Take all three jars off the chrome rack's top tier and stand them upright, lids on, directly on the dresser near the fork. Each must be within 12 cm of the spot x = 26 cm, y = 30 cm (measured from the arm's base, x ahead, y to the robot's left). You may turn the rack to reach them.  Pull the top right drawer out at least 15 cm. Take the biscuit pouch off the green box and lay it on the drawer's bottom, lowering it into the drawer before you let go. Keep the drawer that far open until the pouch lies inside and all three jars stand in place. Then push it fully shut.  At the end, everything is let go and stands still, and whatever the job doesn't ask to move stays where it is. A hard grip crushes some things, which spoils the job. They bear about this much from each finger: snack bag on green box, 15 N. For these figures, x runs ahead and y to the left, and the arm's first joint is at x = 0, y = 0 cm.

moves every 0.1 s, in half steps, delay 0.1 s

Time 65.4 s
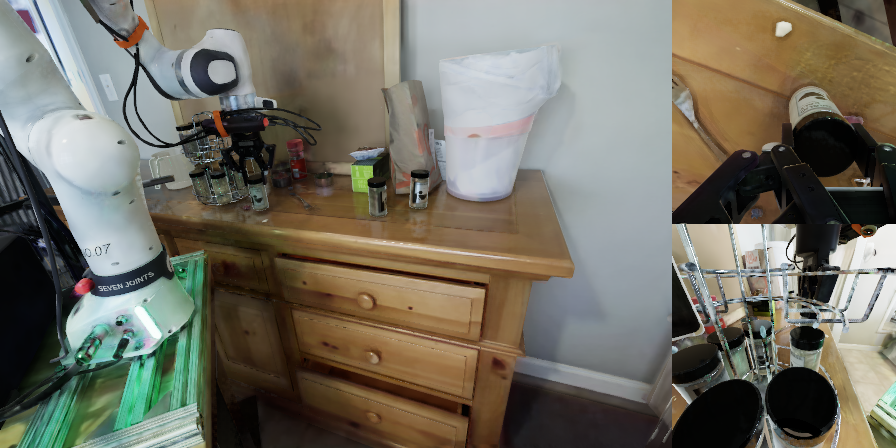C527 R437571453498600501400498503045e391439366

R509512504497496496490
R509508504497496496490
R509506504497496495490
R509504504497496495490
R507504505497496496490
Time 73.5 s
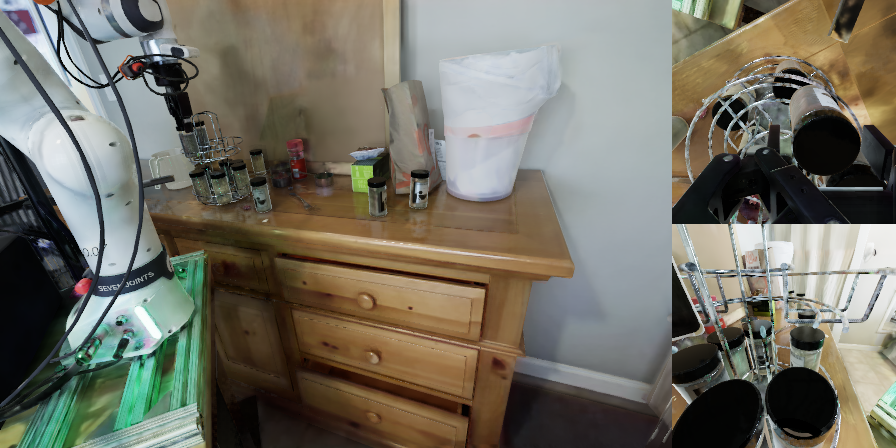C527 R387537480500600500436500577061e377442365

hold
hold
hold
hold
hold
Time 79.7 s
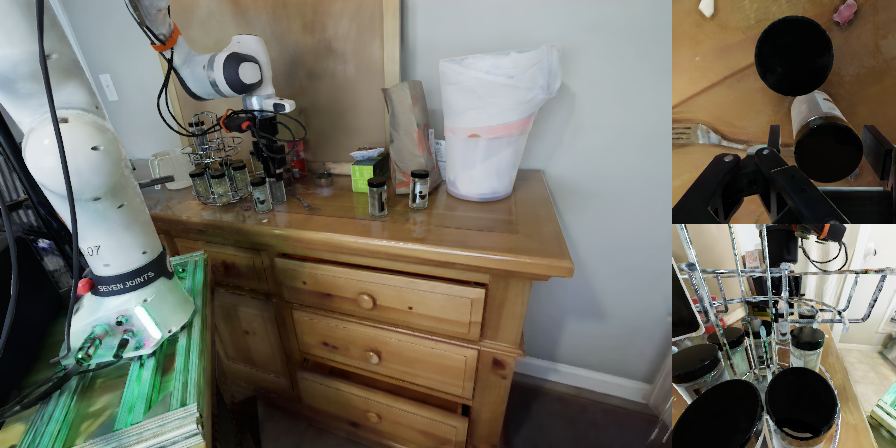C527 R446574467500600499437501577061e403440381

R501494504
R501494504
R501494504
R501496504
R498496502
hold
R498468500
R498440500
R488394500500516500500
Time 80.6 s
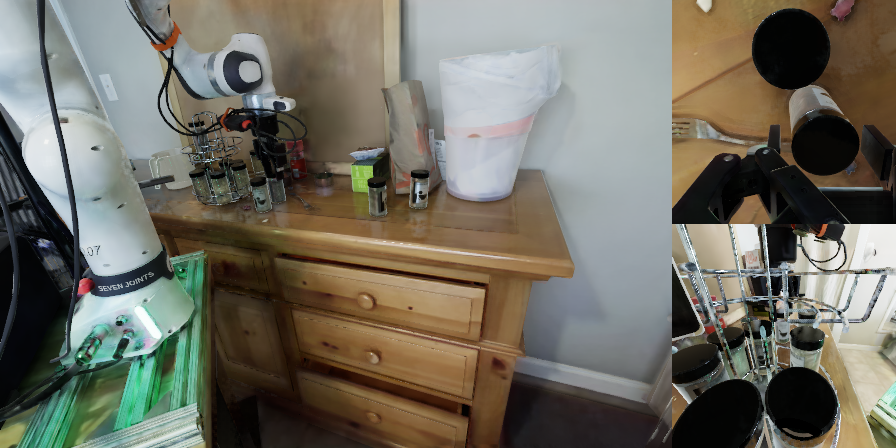C527 R446572468500600500437500577061e402440380

R476356501500532502500
R457334507500552502500
R439328513500564502500
R420336519502572502500
R407348525503576504500
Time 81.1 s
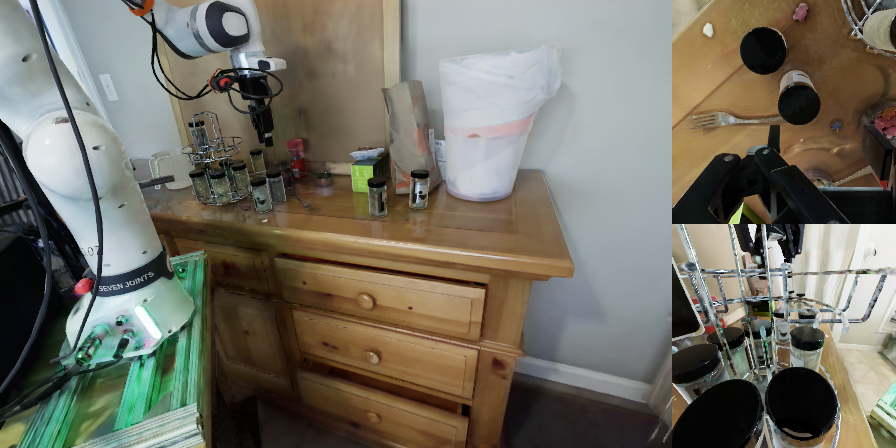C527 R443547471502600499459502591061e390439372

R388368533501578506500
R376386542501578506500
R362412551502578508500
R353432559502578508500
R349454560500576508500
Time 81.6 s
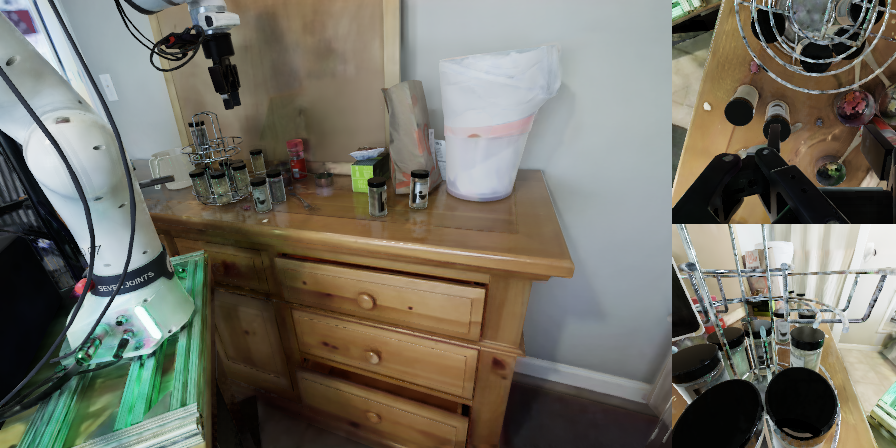C527 R423523479503600500508499600061e380441367

R349468562500576508500
R365488557500562510500
R380502553499548513500
R410514541499528513500
R434520534497514515500
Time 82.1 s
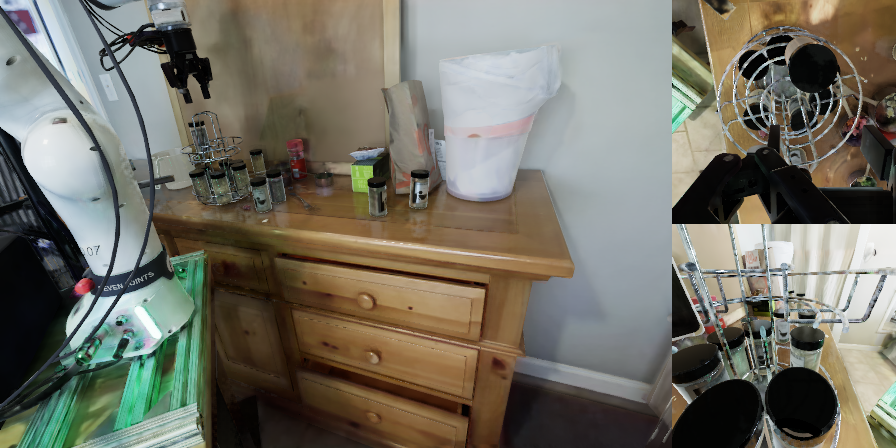C527 R397519488506600501547497588061e377442369

R461514527499506513500
R478508521500504512500
R489502517500502510500
R491500514500500508500
R490500512502500508500
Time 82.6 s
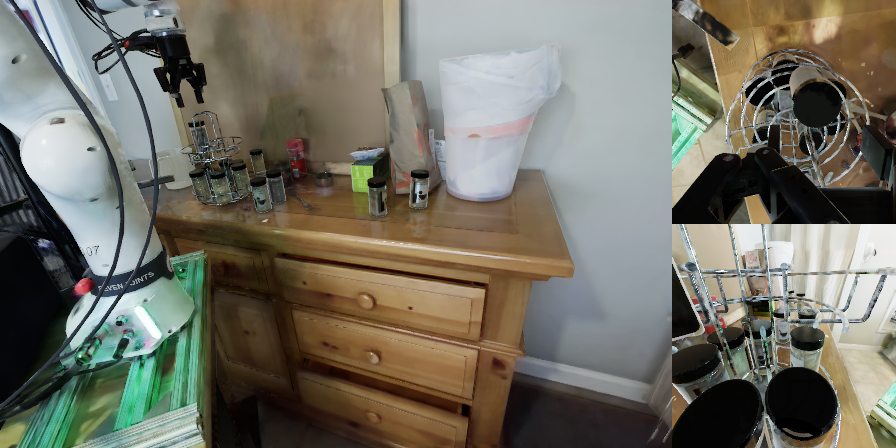C527 R392521491503600499551499586061e379442372

R490500512502500508500
R492500510502500508500
R493500507501500506500
R495500505
R496500501
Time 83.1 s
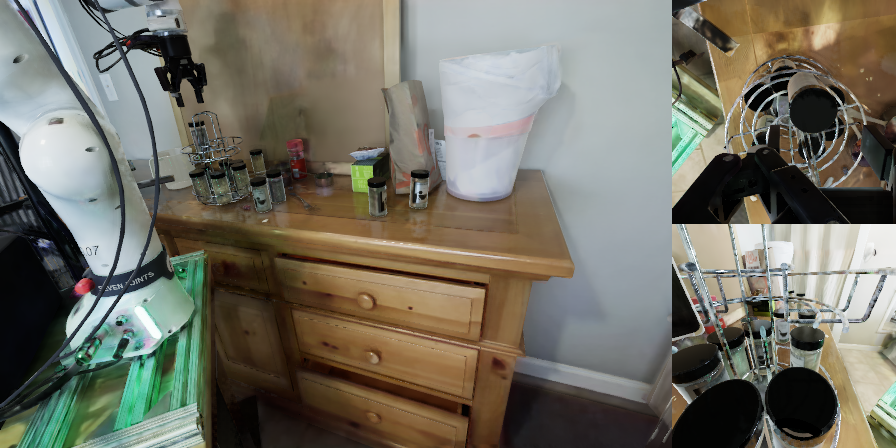C527 R391521492501600500551500586061e380441373

hold
hold
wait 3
R500518500
R500536500
R500554500
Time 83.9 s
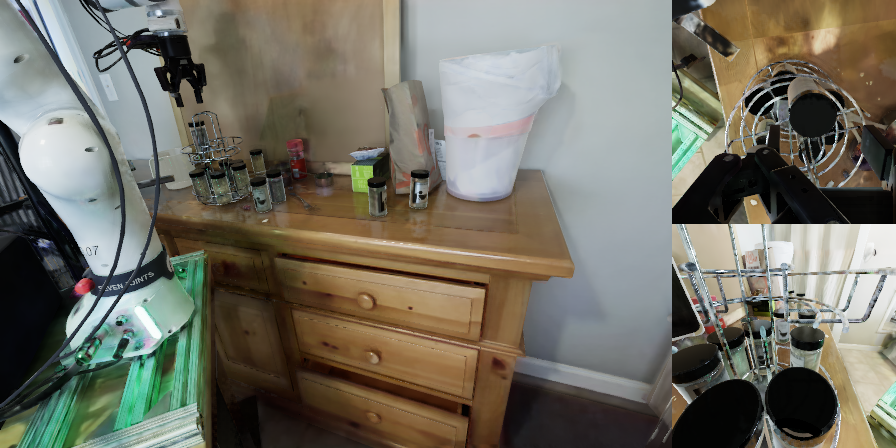C527 R390522493500600500551500586061e380441374

R502568498
R504570497
R504570497
R504558497
R505548497
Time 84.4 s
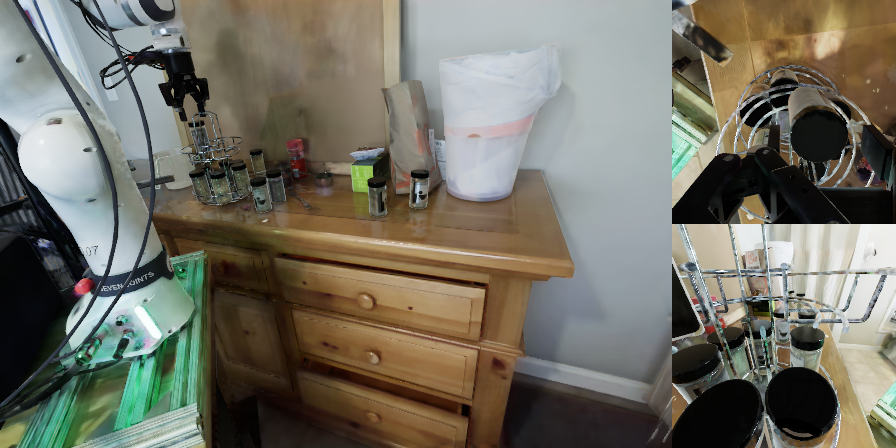C527 R390532493499600501551500586061e381441375

R505532497
R506520499
R506512499
R506510499
R505510497
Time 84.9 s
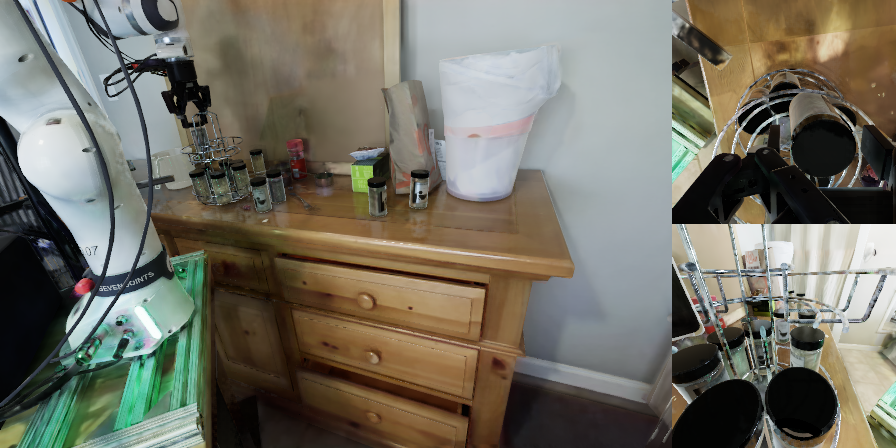C527 R390536493498600501550500586061e382441376

R505510497
R505508497
R504506499
hold
hold
hold
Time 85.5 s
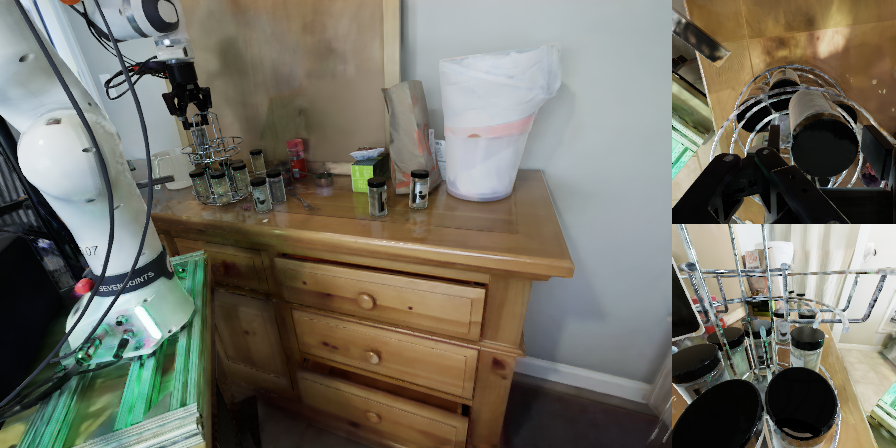C527 R390537493500600500551500586061e383441376

hold
hold
hold
R500498500500500500460
R500498500500500500460
R500498500500500500460
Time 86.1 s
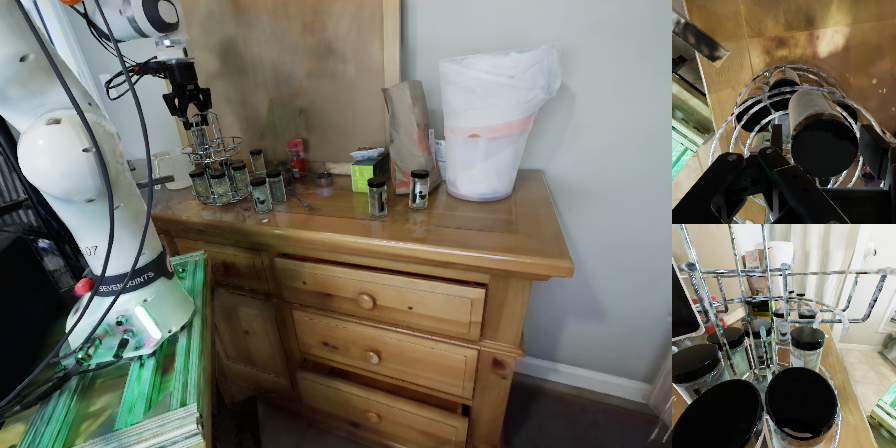C527 R390537493500600500551500586053e383441376

R500498500500500500460
R500498500500500500460
R500498500500500500460
R500498500500500500460
hold
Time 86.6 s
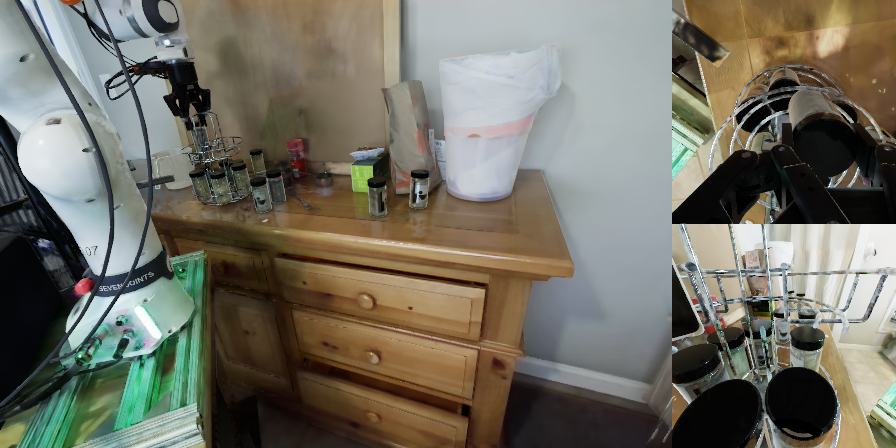C527 R390537493500600500551500586045e383441376

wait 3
R500466500
R500436500
R507386505
R514348507
R545362540
R578392570
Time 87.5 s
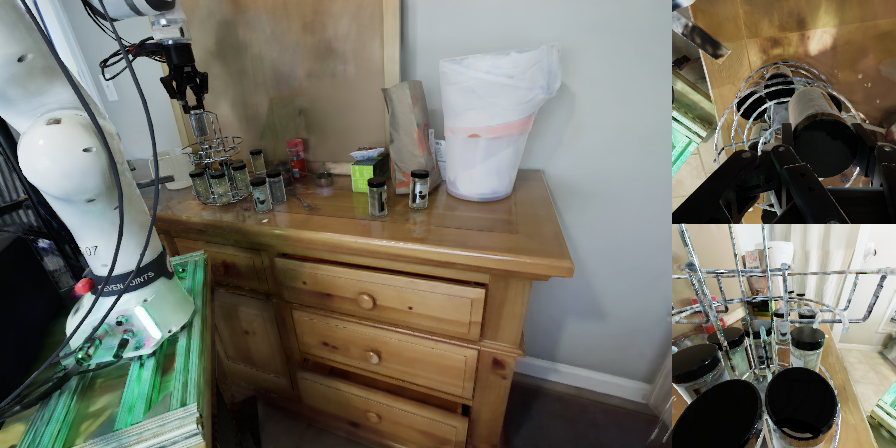C527 R392523495501600501552499586045e384441376

R617440553496500503490
R639476532494504511490
R635496470495506513490
R623502415494504511490
R604500372497504507490
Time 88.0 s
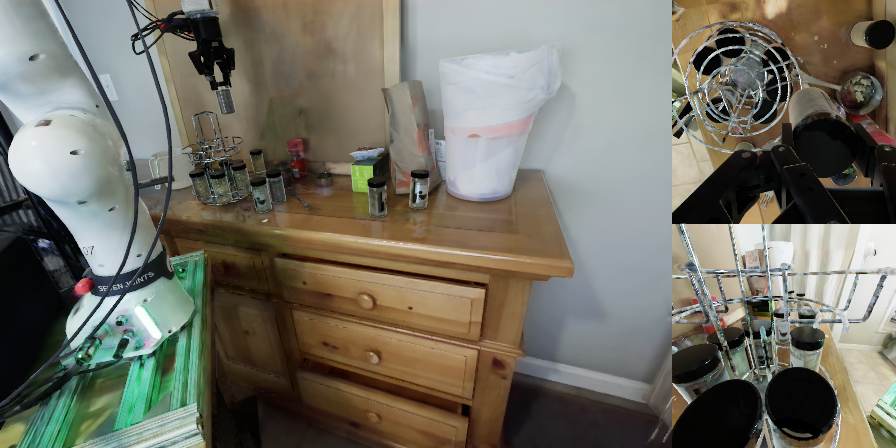C527 R415513500501600501555499584045e392440381

R590496344500506500490
R585502329502506498490
R582510324501506496490
R577538331504506497490
R573564340504508499490
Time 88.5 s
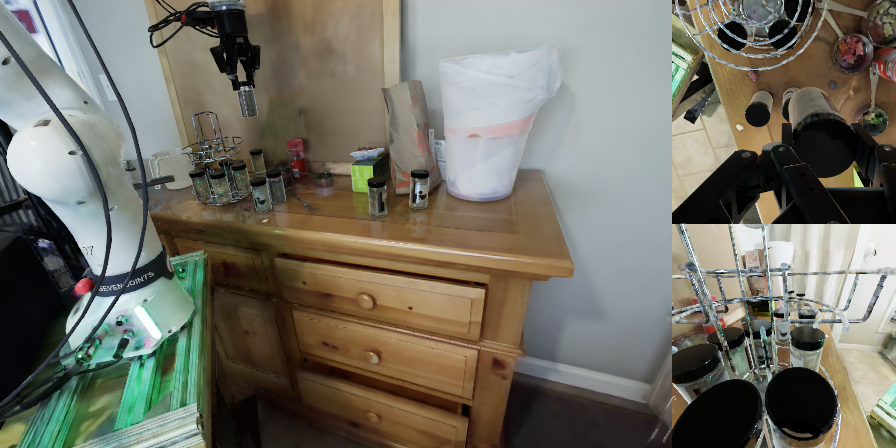C527 R437514476500600498560502580045e381441372

R564596358504508501490
R561620373506506501490
R548644398507506503490
R538658417507506503490
R522664440506508501490
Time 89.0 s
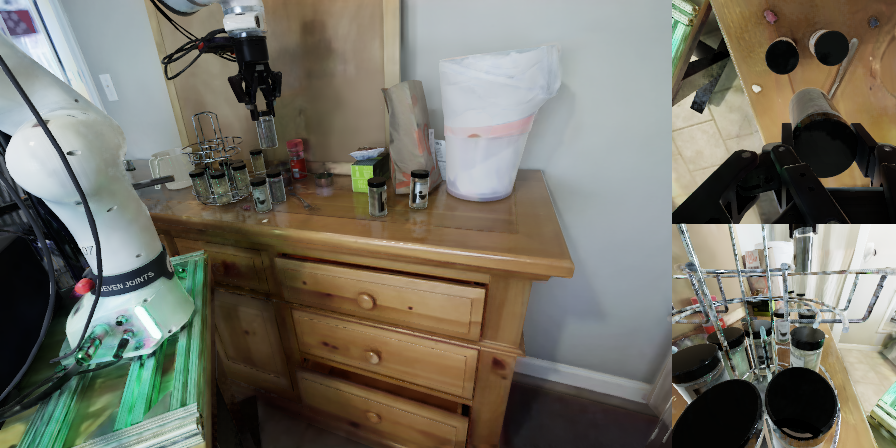C527 R451533453500600497565502576045e374443366

R514664458506506501490
R503650477506504501490
R500636488
R497610496
R498590500
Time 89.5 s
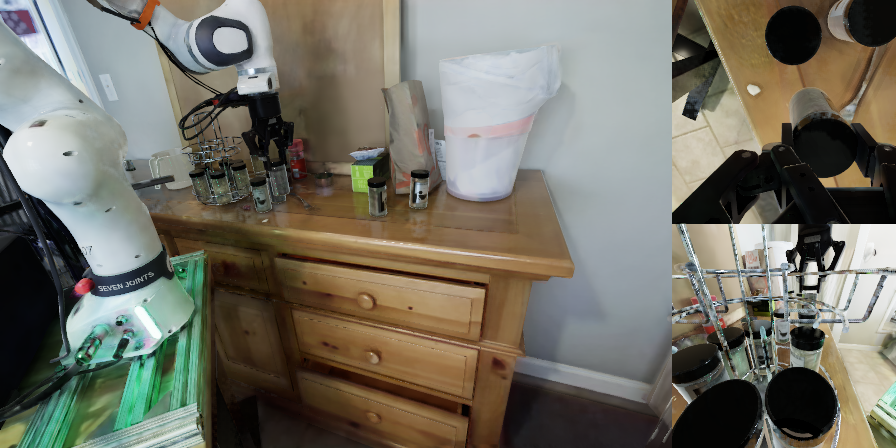C527 R453561446502600498568500574045e378442369

R496562503
R498544502
R498532500
R500526498
R499518496
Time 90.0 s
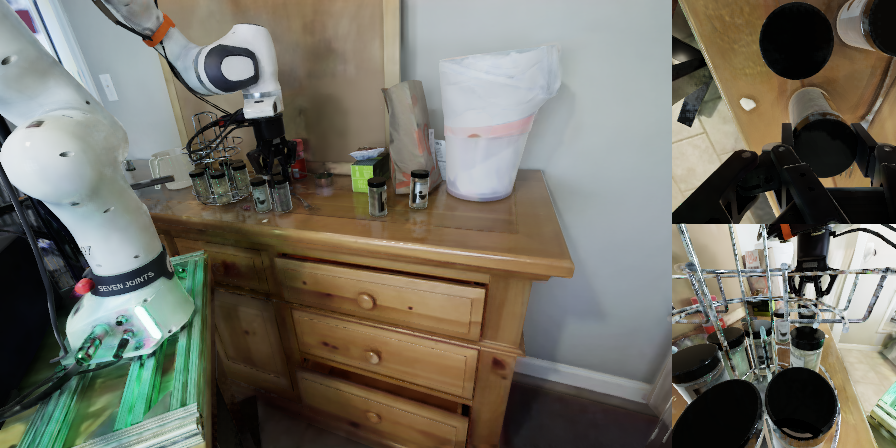C527 R453571446500600499567500574045e386440374

R499514496
R499508496
R499506496
R499506494
R499506494
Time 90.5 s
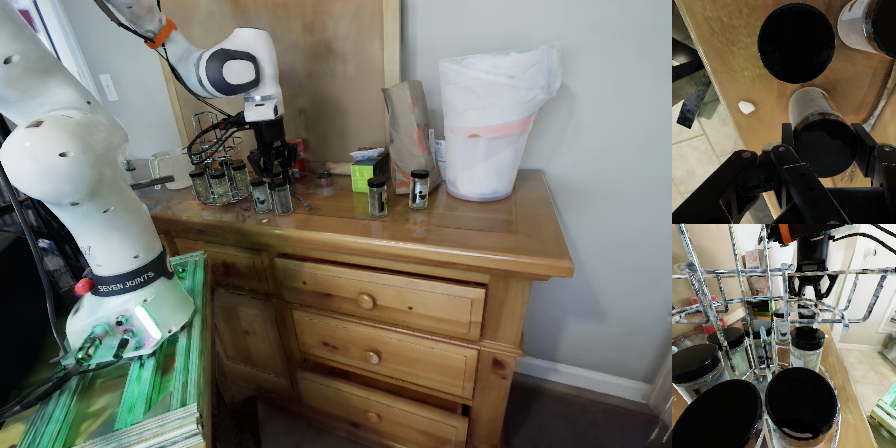C527 R453572446500600500567500574045e387440374

R499504496
R499502496
hold
hold
hold
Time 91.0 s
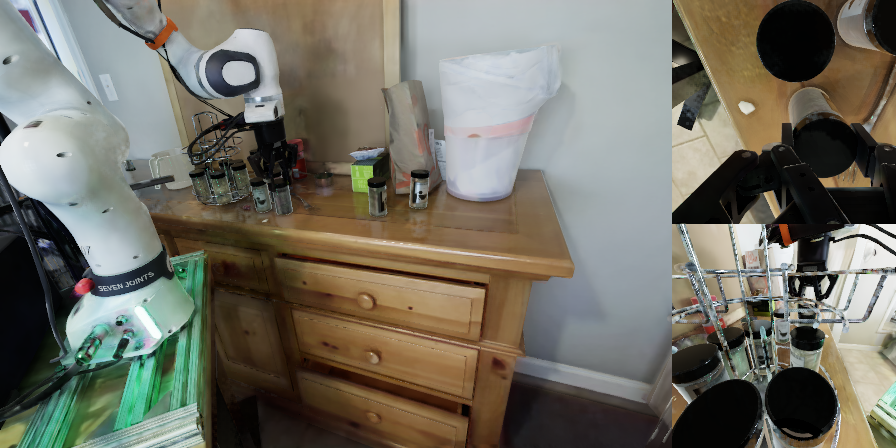C527 R453573446500600500568500573045e387440375

hold
hold
hold
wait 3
R500502498498498502516
R500502498498498502516
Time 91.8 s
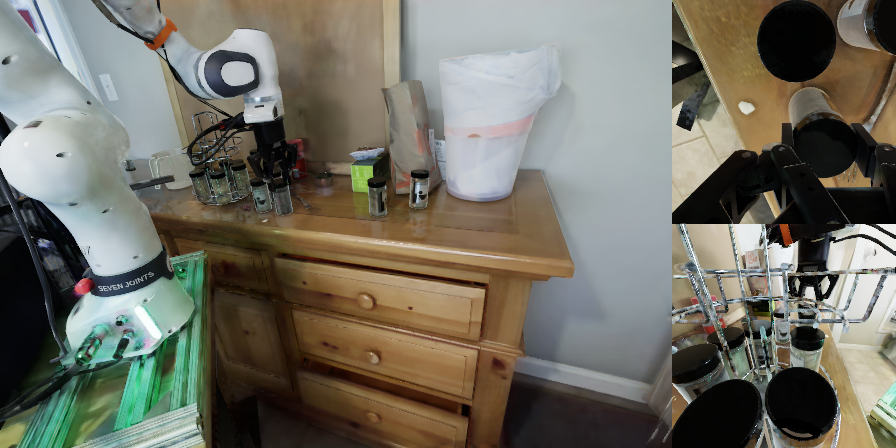C527 R453573446500600500568500573045e386440375

R500502498498500502516
R500500500500500502511
R501496506
R502494508
R502494508
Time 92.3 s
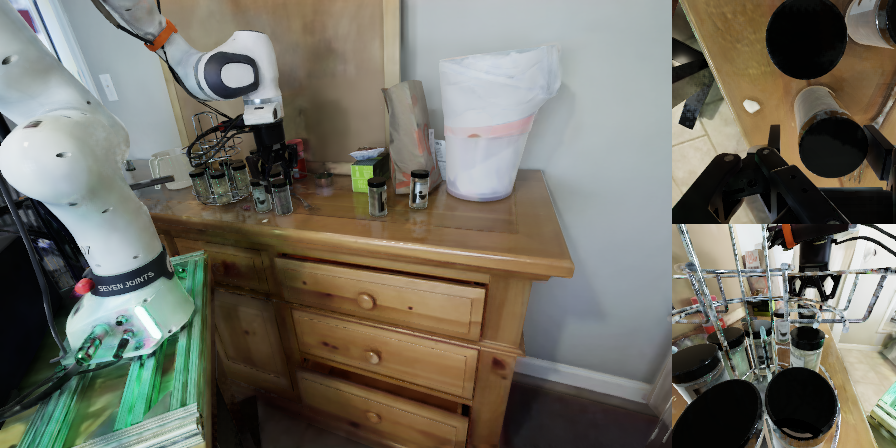C527 R453573445500600500568500574061e386440375

R502494508
R502494508
R501496506
hold
hold
R498474498
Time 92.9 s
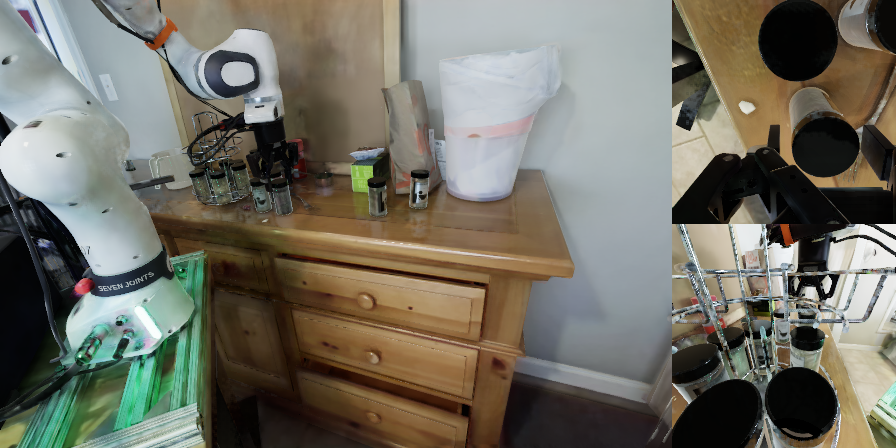C527 R453573446500600500568500573061e386440374

R498448498
R509406486506510501500
R519372472512520500500
R547398431522532499500
R568436396529542500500
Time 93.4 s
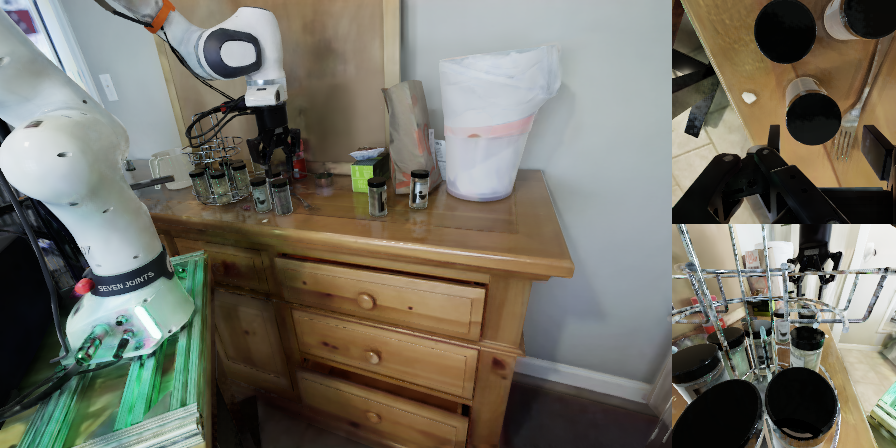C527 R456561445496600504573500569061e381441371

R583486366533548501500
R588520351533550503500
R593538350533552503500
R594546354533552503500
R592560362533554503500
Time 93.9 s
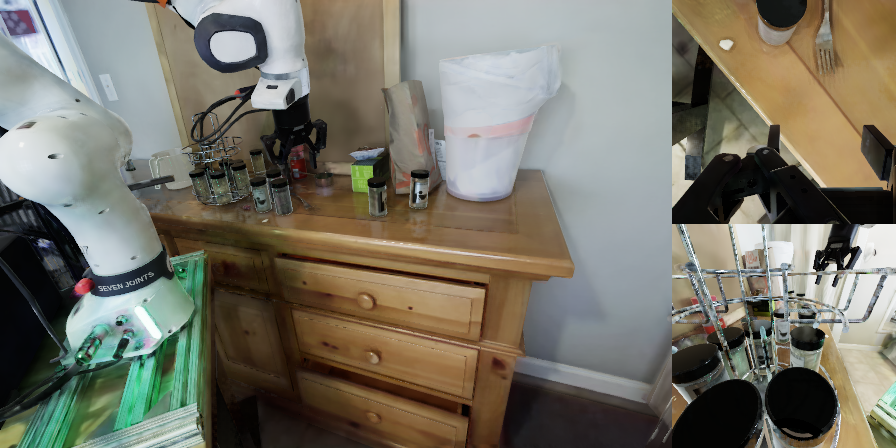C527 R473557422498596528590490542061e376442364

R592576371532554506500
R584604383530552508500
R578628392531552510500
R562658414529552510500
R551676432527552513500
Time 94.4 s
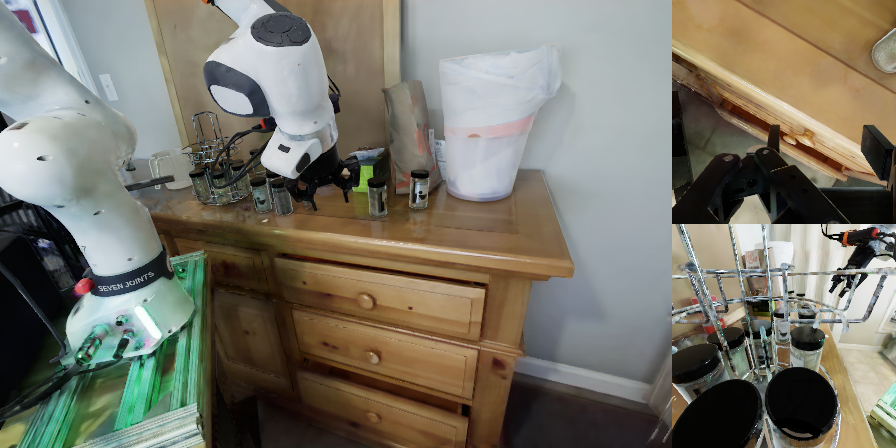C527 R489570400509585551599486506061e394440363

R537692451525550513500
R529702463524548516500
R521700475524544516500
R519694482524542516500
R516672489515530513500
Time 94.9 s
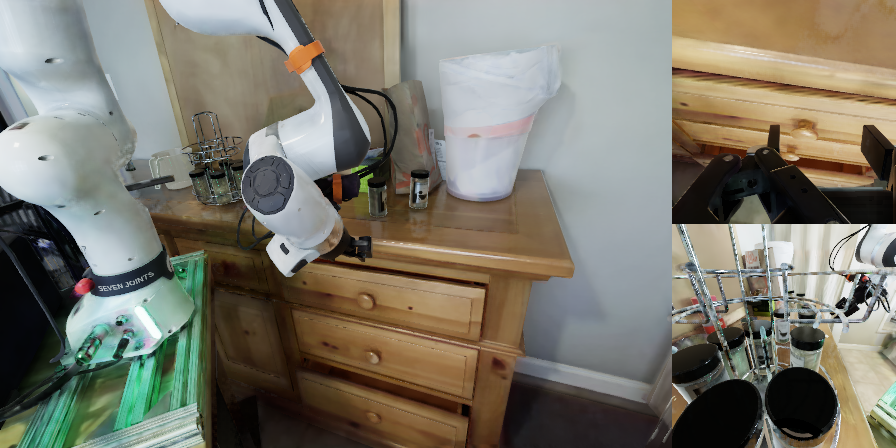C527 R495599393525573564595494470061e432446368

R511652494508518511500
R505618503504508509500
R500590510502502508500
R494558511499500506500
R491534508499500506500
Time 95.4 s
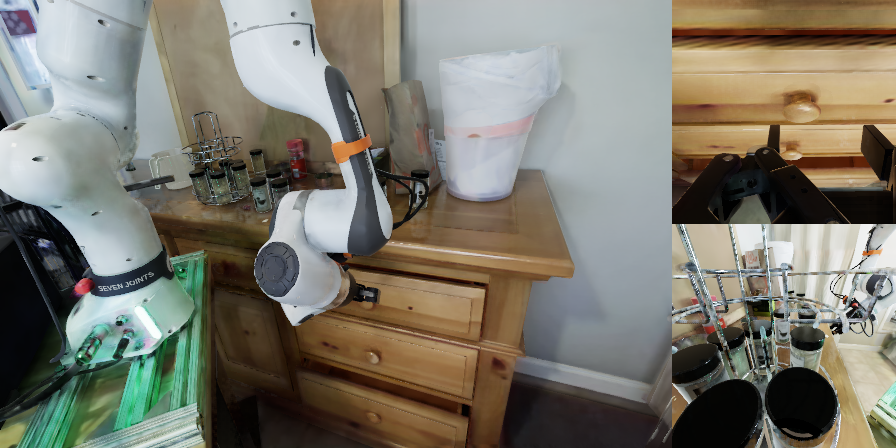C527 R499621392530570565591498459061e456462371

R487518505
R484508503
R482506504
R480506504
R480506504
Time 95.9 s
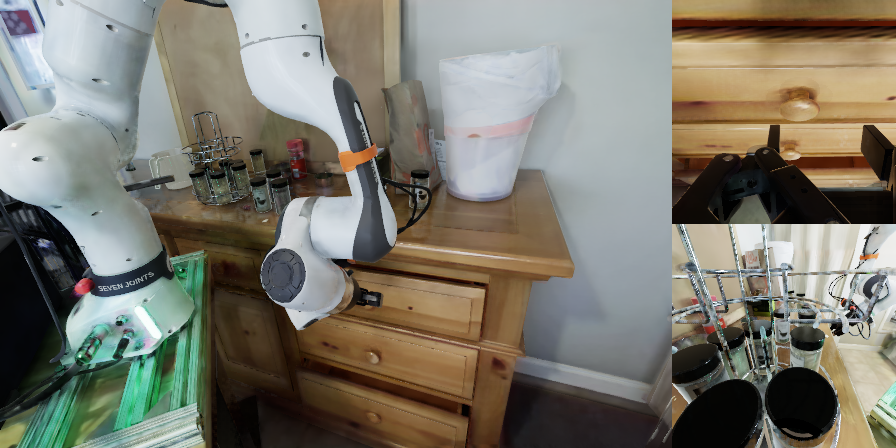C527 R500624393530570565591498460061e459465372

R482506502
R487504499
R493502497
hold
hold
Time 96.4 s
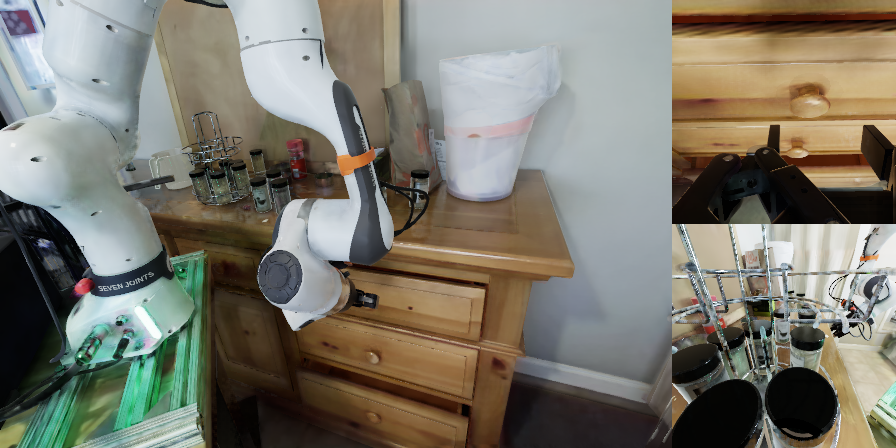C527 R498625393529570565591500459061e459465372

hold
hold
hold
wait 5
R507512515
R512528528
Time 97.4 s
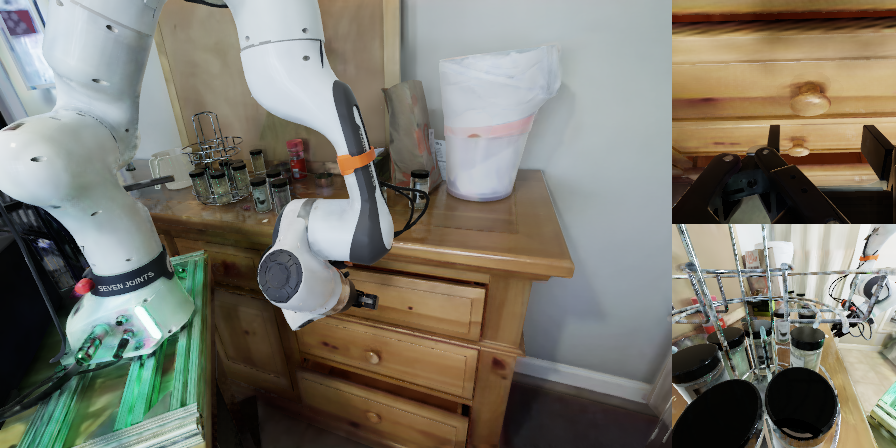C527 R497625393529571565591501459061e460465372

R517548543
R523566550
R523580550
R523586550
R518578539
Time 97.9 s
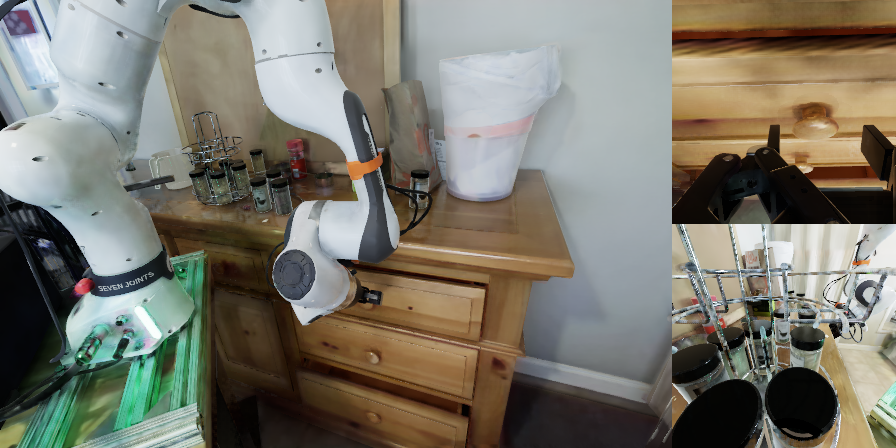C527 R501630401528570566591502459061e463469374

R516570529
R511552514
R509538504
R506528499495500495500
R504522497495500495500
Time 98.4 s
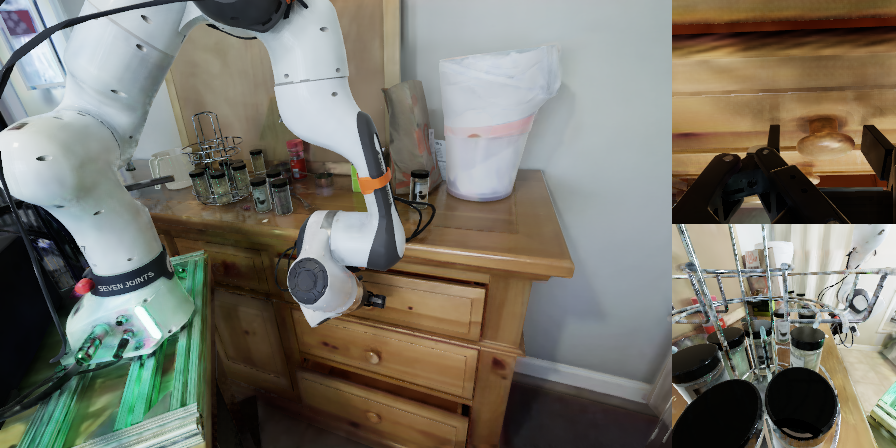C527 R503637407527570566591503460061e467476378

R502520498
R500520498
R498520498
R498516498
R500510498
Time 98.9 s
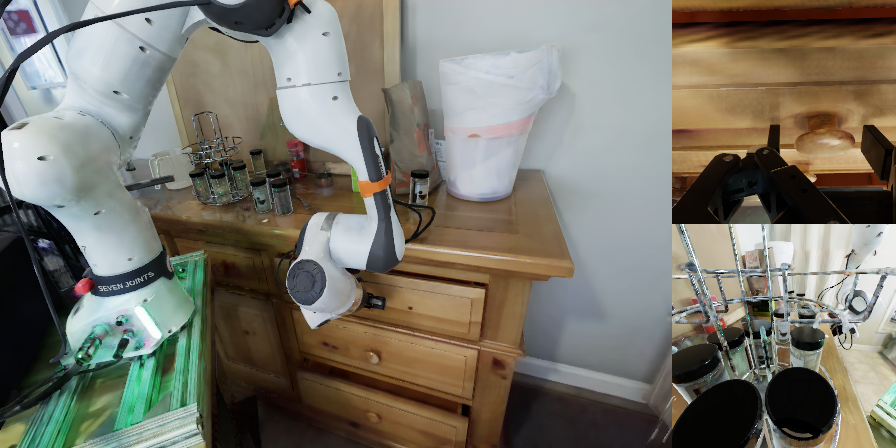C527 R503638406528571565591501459061e468477379

R504502497
R504498497
R504496497
R502496498
R500496498
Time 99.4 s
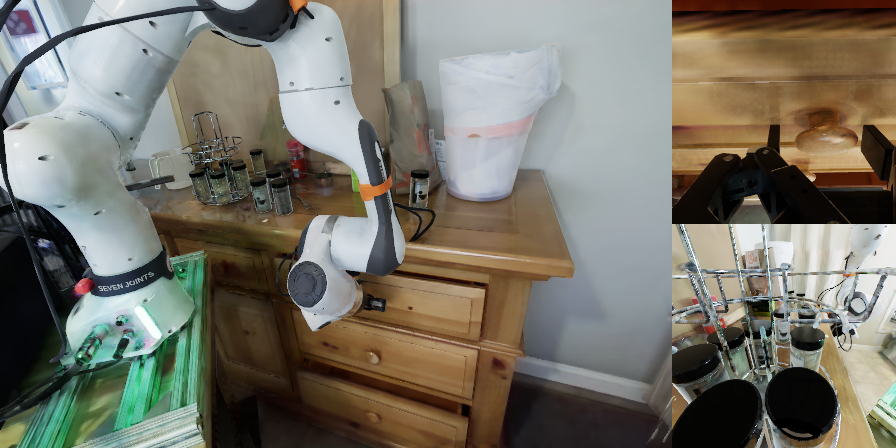C527 R503640406528571565592500460061e468479379

R500496498
R498496500
R498496500
R498496500
R498496500
R498496500502500502460
R498496500502500502460
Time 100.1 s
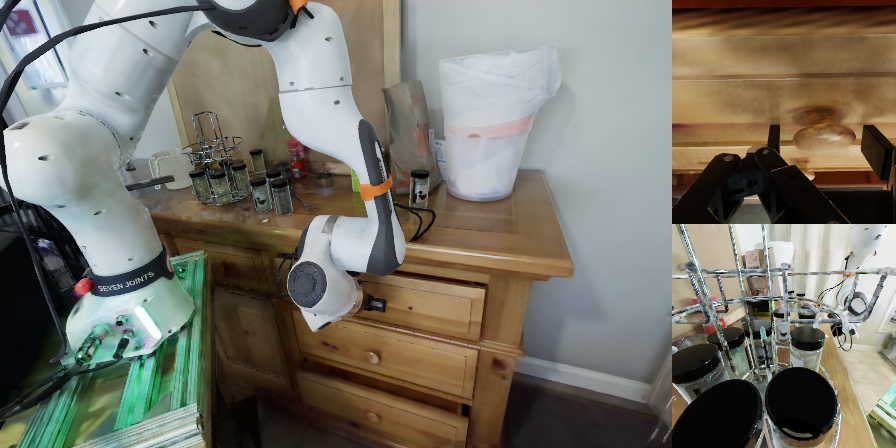C527 R503640406528571564592500460060e468479379

R498496500502500502460
R498496502502500502460
R498496502502500500460
R498496502502500500460
R498496502502500500460
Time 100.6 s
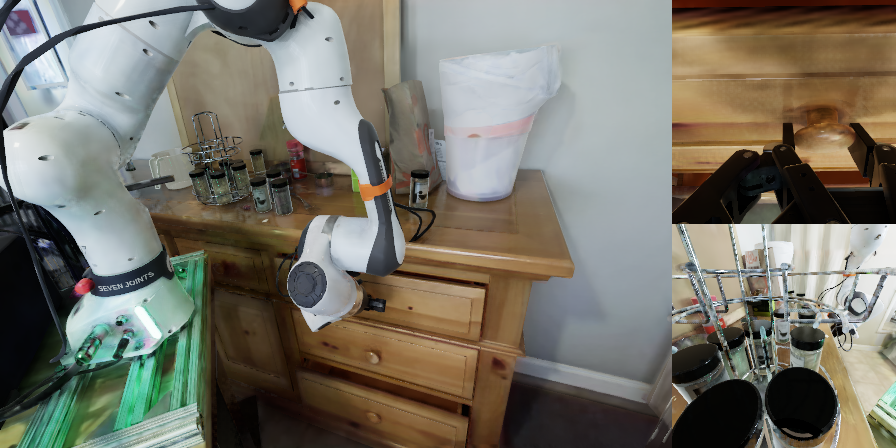C527 R503640406528571564592500460043e468479379

R498496502
R498496502
R498496502
R498496502
R493496487
R488496474
R476496444
R465496419
R454496395496500503490
R448496378491500504490
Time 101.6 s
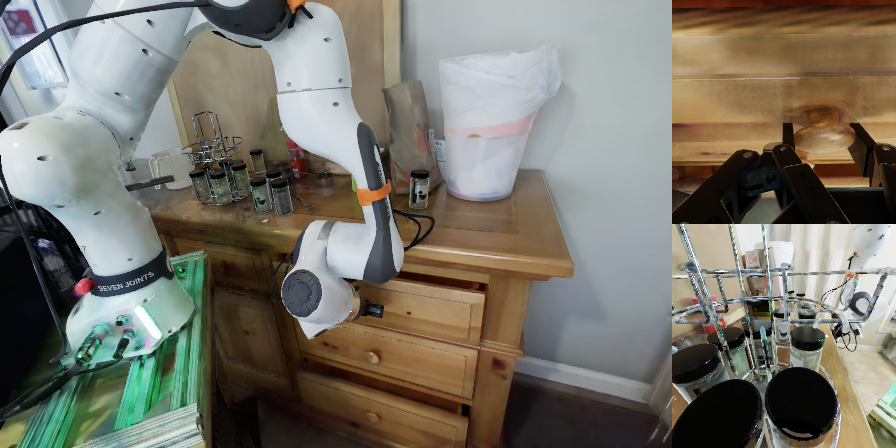C527 R501640400528571565592500460043e469479377

R445496371483500508490
R444496369477498509490
R444496369473498510490
R444498369471498510490
R444496369469496510490
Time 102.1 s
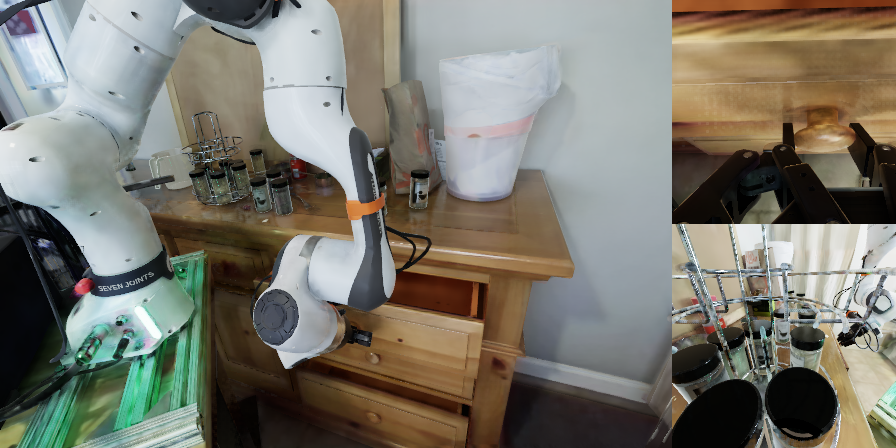C527 R492640379525576559591501460043e468477371

R446496368469496510490
R451496380473496510490
R455496391475496509490
R463496412479496506490
R471496428481496506490
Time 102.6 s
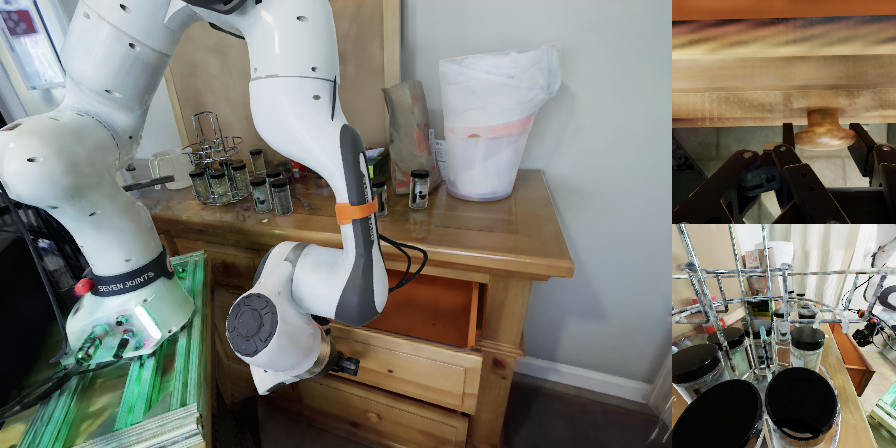C527 R484640361521584549591501460043e467475368

R479496449484496503490
R486496462488496502490
R490496469490496502490
R490496471490494502490
R490496471490494502490
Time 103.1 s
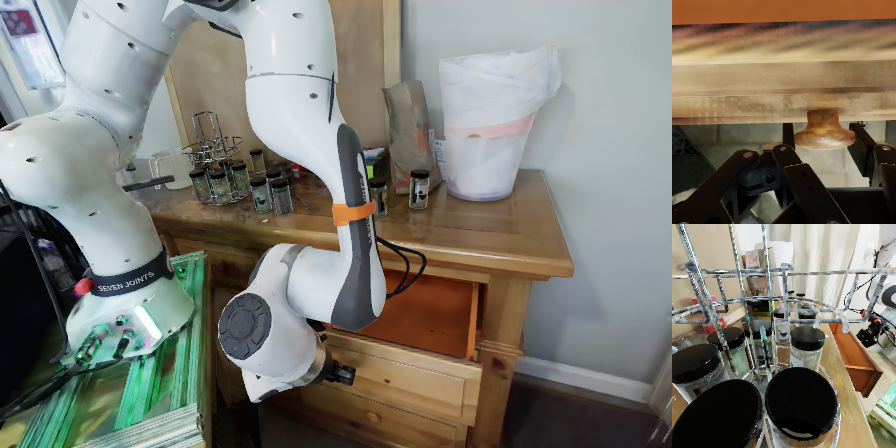C527 R482640357519586547591501459043e467474367

R490496471490494502490
R491496475492496502490
R495496485496496499490
R499496494
R502496502
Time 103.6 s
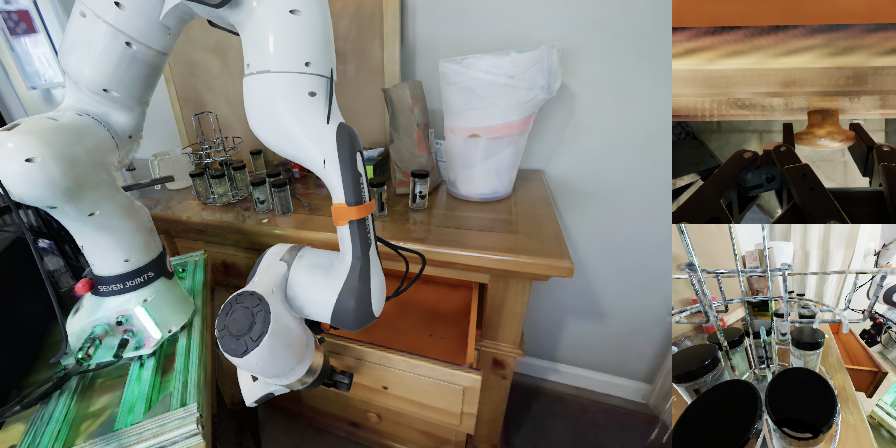C527 R480640353517588543592502460043e466474366

R503496504
R503496505
R503496505
R503496505
R503496505
R503496505
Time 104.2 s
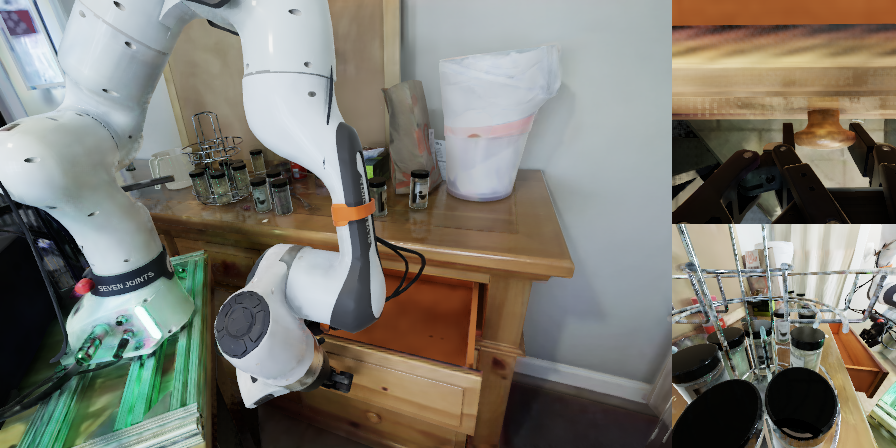C527 R480640352517589543592501461043e466474366

R503496505
R503496505
R503496505502502500539
R503496505502502500539
R503496505502502500539
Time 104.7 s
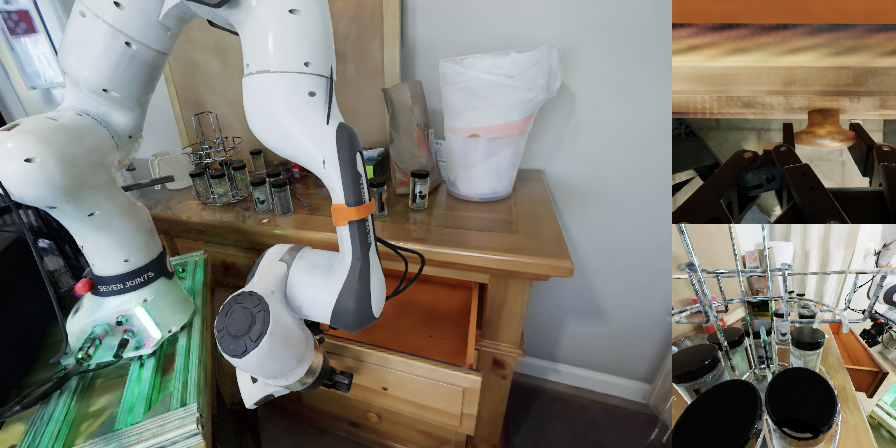C527 R480640353517588543593500463047e466473365

R505502503500504502531
R502512498501504504522
R499518496499504506513
R497520495499504506500
R497520495499504506500
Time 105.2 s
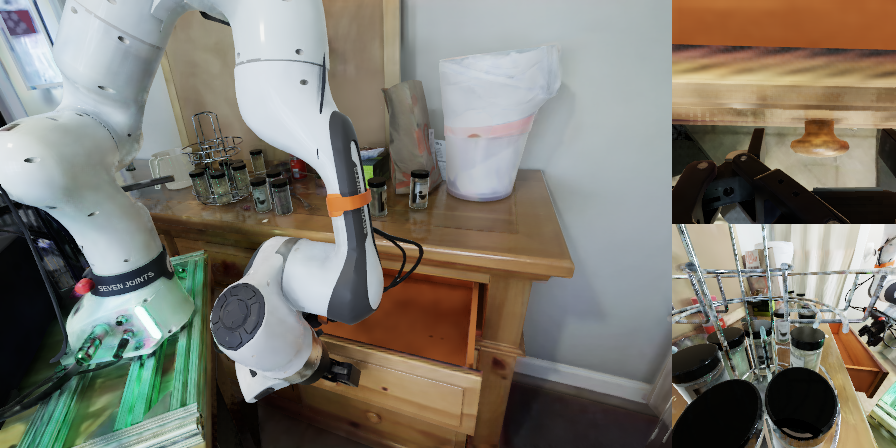C527 R481637354519588544593498463082e464471365

R499520496
R501516496
R504512497
R504508499
R504502499
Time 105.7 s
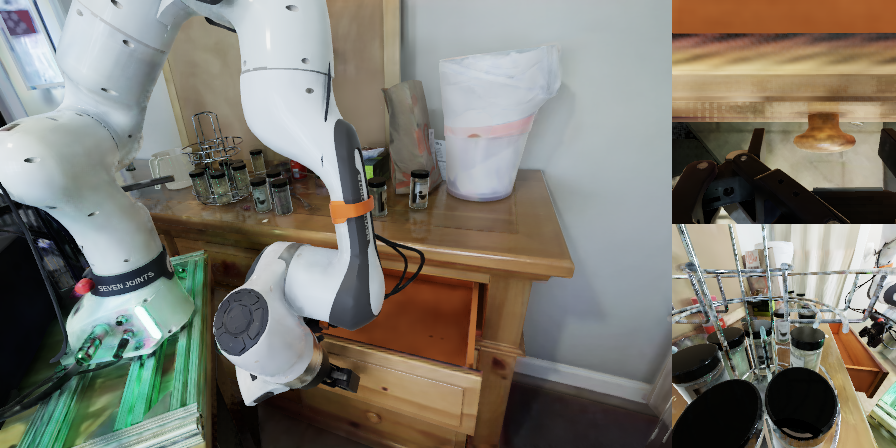C527 R480640353518588544592501461082e466473365

R502498502
R496472489
R489446478
R488394470
R488344470
